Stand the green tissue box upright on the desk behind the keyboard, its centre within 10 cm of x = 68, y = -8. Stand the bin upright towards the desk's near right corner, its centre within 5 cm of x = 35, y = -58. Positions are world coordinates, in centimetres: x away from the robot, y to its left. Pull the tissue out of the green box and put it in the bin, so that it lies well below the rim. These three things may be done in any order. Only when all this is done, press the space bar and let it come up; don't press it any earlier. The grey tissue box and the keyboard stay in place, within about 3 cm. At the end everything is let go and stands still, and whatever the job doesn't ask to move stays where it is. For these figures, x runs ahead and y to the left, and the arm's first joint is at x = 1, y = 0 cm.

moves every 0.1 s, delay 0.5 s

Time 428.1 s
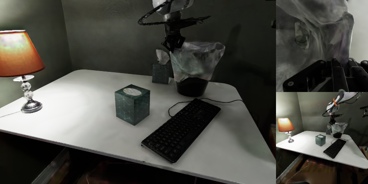C526 R550557477520598505406520472007e586464367

hold
hold
hold
hold
hold
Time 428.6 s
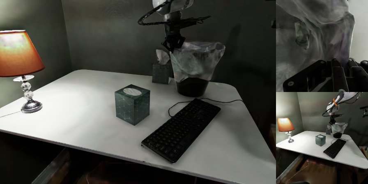C526 R550557477520598505406520472007e586464367

hold
R501487500
R502475500
R515475501
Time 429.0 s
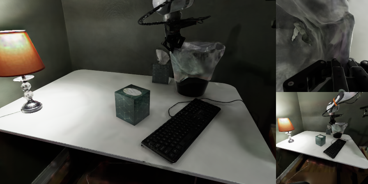C526 R550557477520598505406520472007e586464367

R527486502
R535500503
R533502504
R531500502
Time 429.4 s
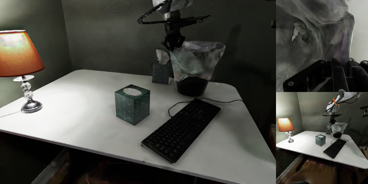C526 R550554477519598505406520472007e587463367

R532500503
R533500503
R532500503
R532500502
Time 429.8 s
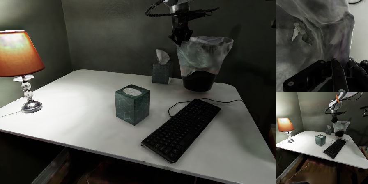C526 R561549478520598505406520472007e591459365

R532500503
R532500503
R529500503
R519501502
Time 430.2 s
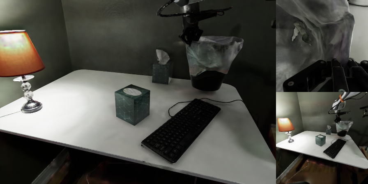C526 R574549479520598505406520472007e596455365

R512506501
R509510501
R510511501
R508507502
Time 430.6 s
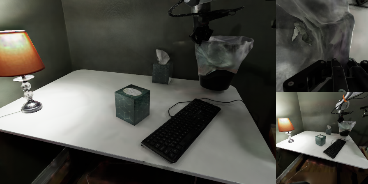C526 R587549480520598505406520472007e600453364

R502506502
R499507501
R499509501
R500509501
